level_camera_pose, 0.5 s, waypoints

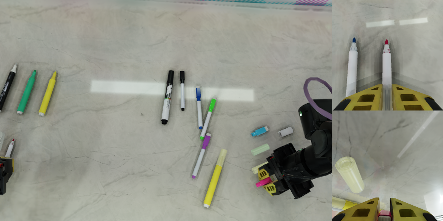R 223 721 102, -41 90 -14, 40 3 -92, 10. L -372 737 149, 8 83 55, 99 0 -14, 8. Camera 755, 0 94 35, 100 0 0
R556680275459590486540503408010 L407684287508583555599500486008

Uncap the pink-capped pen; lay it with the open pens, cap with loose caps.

R557685274462591483539499408000 L408685288511580559598500481000
